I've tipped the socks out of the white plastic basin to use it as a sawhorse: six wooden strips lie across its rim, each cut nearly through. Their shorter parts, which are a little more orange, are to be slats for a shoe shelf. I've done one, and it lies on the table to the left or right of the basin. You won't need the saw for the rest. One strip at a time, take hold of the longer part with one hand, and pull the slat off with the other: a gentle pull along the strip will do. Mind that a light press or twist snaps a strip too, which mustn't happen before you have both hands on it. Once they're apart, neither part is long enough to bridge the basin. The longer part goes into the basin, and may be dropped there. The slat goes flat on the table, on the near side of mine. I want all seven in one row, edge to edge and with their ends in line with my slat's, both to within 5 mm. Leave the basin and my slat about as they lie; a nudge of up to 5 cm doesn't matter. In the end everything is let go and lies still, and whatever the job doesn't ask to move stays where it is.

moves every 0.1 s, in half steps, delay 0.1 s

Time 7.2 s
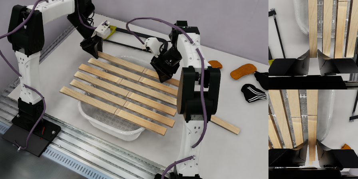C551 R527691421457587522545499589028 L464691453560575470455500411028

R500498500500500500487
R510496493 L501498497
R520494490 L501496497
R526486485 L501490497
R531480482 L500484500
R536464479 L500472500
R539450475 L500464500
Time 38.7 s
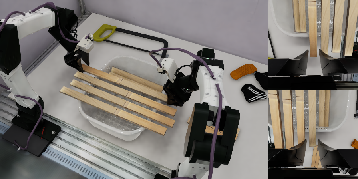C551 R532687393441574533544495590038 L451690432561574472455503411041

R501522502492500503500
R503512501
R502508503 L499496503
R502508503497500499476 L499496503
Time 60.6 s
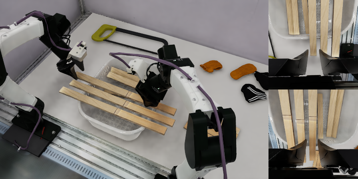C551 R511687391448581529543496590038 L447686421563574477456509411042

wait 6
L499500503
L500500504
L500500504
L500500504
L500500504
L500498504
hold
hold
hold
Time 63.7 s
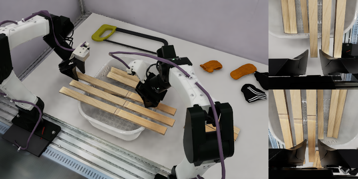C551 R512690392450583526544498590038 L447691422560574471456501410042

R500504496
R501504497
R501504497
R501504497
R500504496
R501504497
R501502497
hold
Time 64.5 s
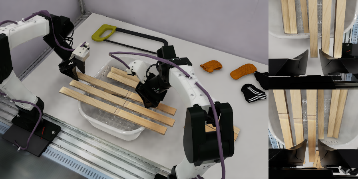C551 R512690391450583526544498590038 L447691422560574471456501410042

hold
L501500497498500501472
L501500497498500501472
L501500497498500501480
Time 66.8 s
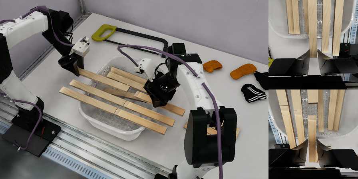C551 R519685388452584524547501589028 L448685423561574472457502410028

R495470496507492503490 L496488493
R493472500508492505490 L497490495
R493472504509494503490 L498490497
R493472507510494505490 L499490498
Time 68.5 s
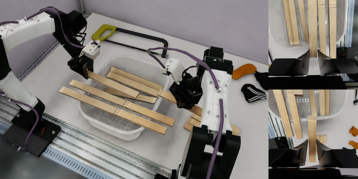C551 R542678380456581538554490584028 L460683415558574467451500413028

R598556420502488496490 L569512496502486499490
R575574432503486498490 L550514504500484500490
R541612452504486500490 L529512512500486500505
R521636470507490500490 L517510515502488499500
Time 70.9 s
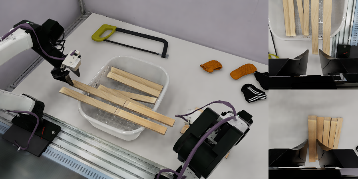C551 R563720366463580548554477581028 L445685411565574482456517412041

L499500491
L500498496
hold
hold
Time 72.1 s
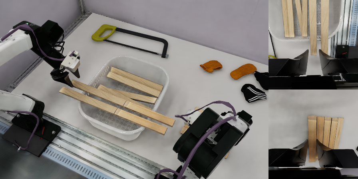C551 R563720366462580547554477581028 L445685410566573480456516412041

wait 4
R501498502501500497514
R501498502501500497510
R500500500501500497509
hold
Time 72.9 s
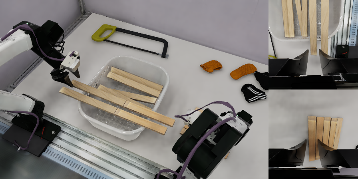C551 R563720366463580548554476581038 L445685410566573480456516412041

hold
hold
R504464500497502499500 L499502503498500501500
R504428500 L499504503
R506372501494498502500 L501506502497500502500
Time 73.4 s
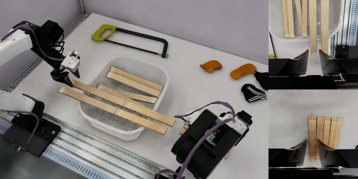C551 R563719366463580548555477580038 L445685410566573480456516412041

R506334501492494503500 L501506502495500503500
R482334495485492507500 L501506502
R454352484479490511500 L501506502
R411392484474488515500
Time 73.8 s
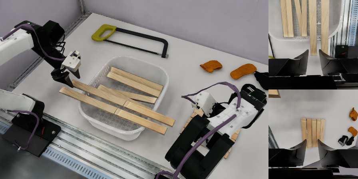C551 R567694371465579550553472580038 L445686410565573479456514411041

R391416487473492513500
R363450498473494510500
R351472508475500506500
R345486522478504502500
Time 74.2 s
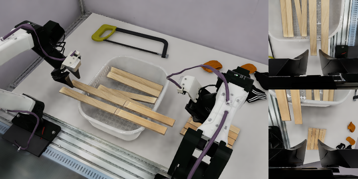C551 R548681371455581538544483588038 L445686410565573479456513411041

R349494535481510500500
R353502549484516498500
R357504562486520497500
R397518562492522495500
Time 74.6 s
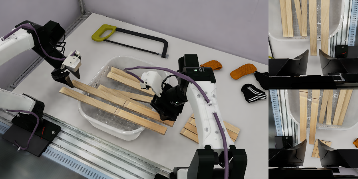C551 R520681372451584524536494593038 L445686410565573479456513411041

R436524563501522497500
R476524556511522498500
R496526545512518497500
R500522533509510496500
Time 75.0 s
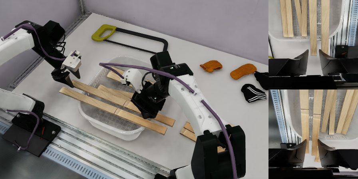C551 R509685376453585522541499591038 L445686410565573479456513411041

R501510531509506496500
R500500529509504496500
R500500526509502496500
R501502523509502496500
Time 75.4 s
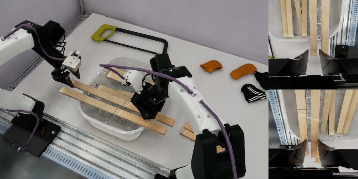C551 R509687377453585524544499590038 L445686410565573479456513411041

R501500523509502496500
R501502521507502496500
R500502514
R500502507
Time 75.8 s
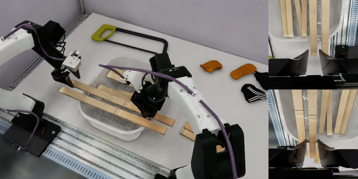C551 R509687379454585527544496590038 L445686410565573479456513411041

R499498503
R499496503
R500496500
R499496498
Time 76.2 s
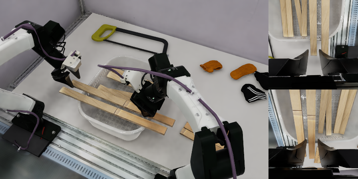C551 R509688380456585527545495589038 L445686410565573479456513411041

R499496498
hold
R500496500
R500496500
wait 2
R498504501497500499500 L500508500495500503500
R498510501494500499500 L501514502492500505500
R498516501493500500500 L501518502488500508500
R498518501492500498500 L501518502488500508500
R498516501493500500500 L501516502489500505500
R498512501494500499500 L501516502489502505500
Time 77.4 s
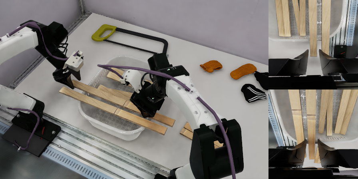C551 R509689380456586525544496590038 L445689410562574474456506410041

R498510501 L501512502491502504500
R498508501 L502506499
R498506501
R498506501 L502494499
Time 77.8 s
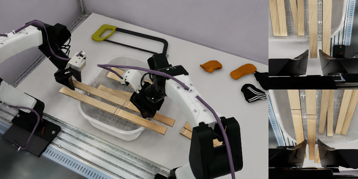C551 R509690380456587524544497590038 L445691411560574470456500410041

R498506501 L502494499
R498506501 L502494499
L502494499
L502494499
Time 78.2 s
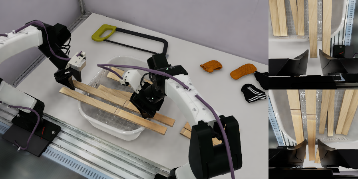C551 R509691380457587523545498590038 L445691411560574470456500410041

L502494499
L502494499
L503494501
L503494501
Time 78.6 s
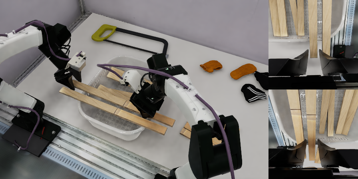C551 R509691380457587523545498590038 L445691411560574470455500411041

L503494501
L503496501
hold
hold
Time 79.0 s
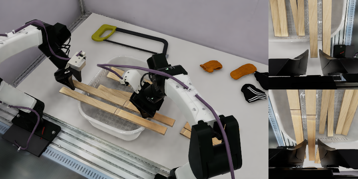C551 R509691380457587523545498590038 L445691411560574471455501411041

hold
L502498499502498499474
L502498499502498499474
L500498500500498500481
L499500498500498500487
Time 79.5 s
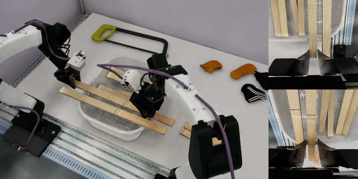C551 R509691380457587524545498590038 L445691411560574471455502411028

L499502498498498501487
L499502498498498501487
R501500497498500501476
R501500497498498501476
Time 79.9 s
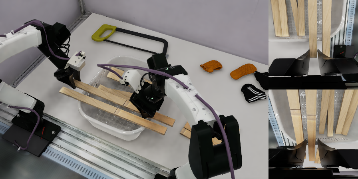C551 R509691380457587524545498590035 L445690411560574471455502411028

R501500497498498501482
R500500500500498500487
R500500500500498500487
R500500500500498500487
R510498493 L499500498
R520496490 L499498498
R526488485 L499492498
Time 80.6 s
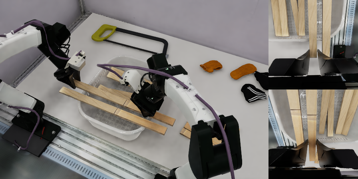C551 R509691380456587523544498590028 L445690411560574471456502410028

R532482479 L499486498
R536466474 L500474500
R538452471 L501462502
R533442477 L500456504
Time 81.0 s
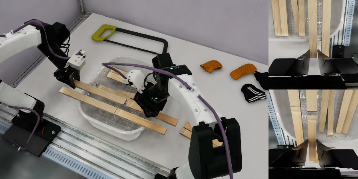C551 R512689379455587522544499590028 L445689410561574471457501410028

R525440479 L501458502
R519458478 L499472498
R512476478 L499484498
R509486480 L499492498
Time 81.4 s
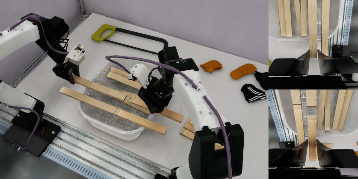C551 R515682379456587523544498590028 L445684411561574472457502410028

R506488484 L500494500
R505488490 L500494504
R505488492 L500494504
R505488492 L500494504
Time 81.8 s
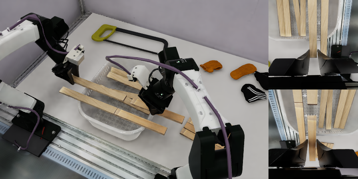C551 R516682377456587522544499590028 L445683410561574472457501410028

R502490496 L502498503
R502494499
hold
hold
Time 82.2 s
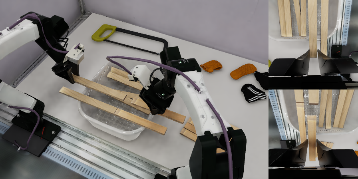C551 R516680376456587523543498590028 L445683411561574472457501410028

hold
hold
hold
hold
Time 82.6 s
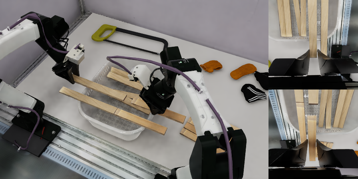C551 R516680376456587523543498590028 L445683411561574471456501410028

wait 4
R549502480502504499490 L530500490
R598502460507506496490 L561502480
R642502439510508493490 L587502472
R652504418511504491490 L599502479500492500490
R636516415509496492490 L591504489500484500490
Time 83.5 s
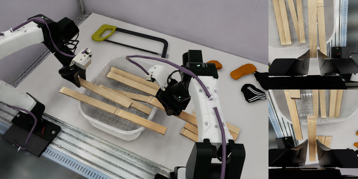C551 R533679374460586532552493585028 L454683405558575467449501414028

R620532417505490492490 L584506498500482500490
R589564428504486495490 L562504508502480499490
R565584442507484496490 L543500515502482496490
R530618462509484496490 L526496519502484496514
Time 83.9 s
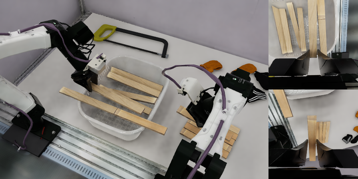C551 R556683363467586538559487580028 L464684401556576467450499414028

R512638482515486493490 L517496520502488496500
R504644502518492488490 L513498516502490496512
R508640516520496487490 L513498516502492496500
R515612526519500485490 L511494514504492495500
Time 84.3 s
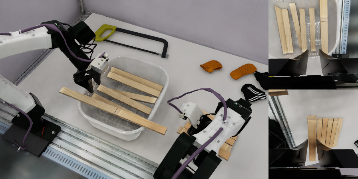C551 R556705356465586537555487582028 L465684402558575468452499412041

R520588530517502486490 L508492512505494497500
R520558527515502490490 L464480504513496494500
R514540522510502493490 L424470497520496490500
R506524513506500498490 L373470487529496486500
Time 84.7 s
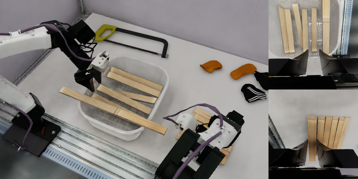C551 R558717359470585542555479581028 L465682403560575472455503411041

R499516506 L333490477532498487500
R493514500 L339524468524504496500
R490512495 L365546464516510502500
R488512493 L423556459500518504500
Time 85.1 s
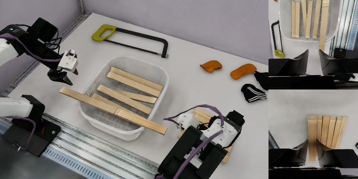C551 R560718361471585545554476581028 L443676405570571495465527410041

R488512493 L464558459492522503500
R488512493 L493540459492522498500
R491508494 L503524467492516495500
R496504498 L504516473494512494500
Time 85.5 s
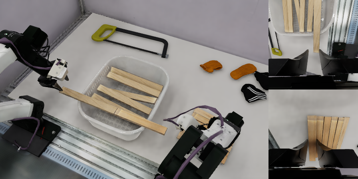C551 R559720360470585544554477581028 L436682403567574493461527412041

L504514476492508495500
L502516477491508497500
L502514477491506497500
L501512480492506498500
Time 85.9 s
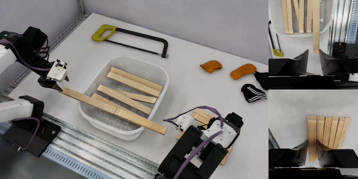C551 R558720360470584544554477581028 L436682402567573492459528413041

L502506484494504499500
L502502492
L500502496
hold
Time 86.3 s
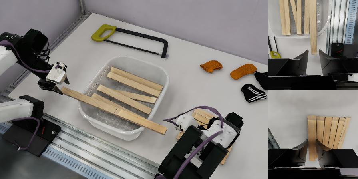C551 R558720360469584544554477581028 L436684400568572488457526413041

hold
hold
hold
hold
R500500500502502499514
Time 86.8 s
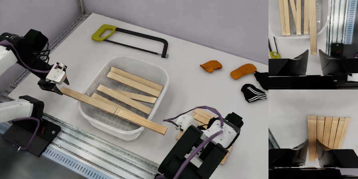C551 R558720360469584544554477581028 L436684400568572488457526413041

R500500500502502499510
R500500500502500499509
hold
hold
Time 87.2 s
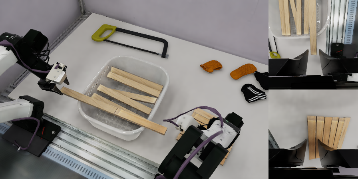C551 R559720360470584544554477581038 L436684400568572488457526413041

hold
R499462498498500501500 L499504503498498501500
R500424500 L502506503495500503500
R500368500495496503500 L502510503492500503500
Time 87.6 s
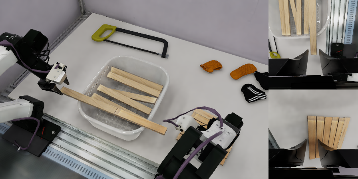C551 R558719360470584545554477581038 L436684399568572488457525413041

R499330498493492507500 L503512505491500504500
R473332491487490513500 L502512506491500504500
R446352480481488519500 L503510505493500504500
R402396477475488523500 L503506505
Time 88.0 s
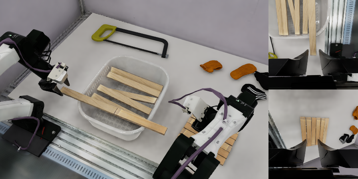C551 R562693365473583548552471580038 L436685400566573485457521412041

R374422481473488525500 L503504505
R343458492472492523500 L502502506
R332476499475500516500 L502502506
R332488509476506511505 L502502506
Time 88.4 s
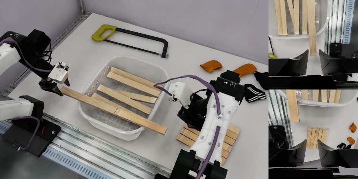C551 R542681365458583537541482589038 L436686400566573484456520412041

R342494524481514507505 L502502506
R348500541483522504505 L502502506
R348502553488524503500 L500502504
R384514556494526502500
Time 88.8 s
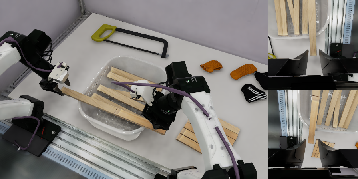C551 R514681364451585522532494595042 L437686400566573484456520412041

R421516558501528502500
R463516553508526502500
R487522542510520501500
R495520529508514497500
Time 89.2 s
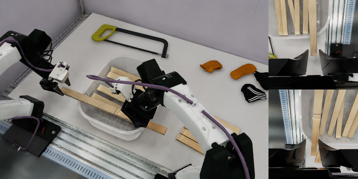C551 R501685368452585521538499592043 L437686400566573484457520412041

R498512523507510496500
R498500523509508496500
R497498521509506496500
R498500518508504495500
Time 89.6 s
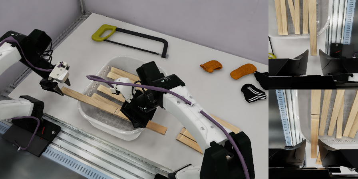C551 R501687369452585523541499591043 L437686400566573484457520412041

R499500517507504496500
R500500514505504497500
R501500513503504498500
R501502509
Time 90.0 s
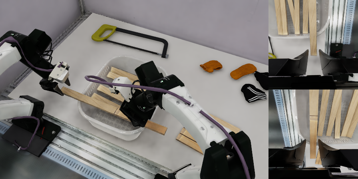C551 R501687371453585525542496591043 L437686400566574484457520412041

R500500504
hold
hold
hold
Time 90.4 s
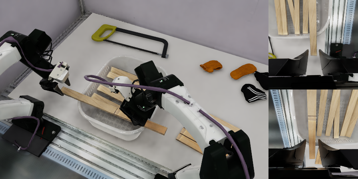C551 R501687371454585526543495590043 L437686400566574484457520412041

R499506498496500498500 L500508500494500502500
R497514499493498497500 L501514502487500506500
R497518499492498495500 L502518503483500506500
R499516498493498497500 L502520503479500509500
R499508498 L502520503479500509500
R499504498497500499500 L502518503481500507500
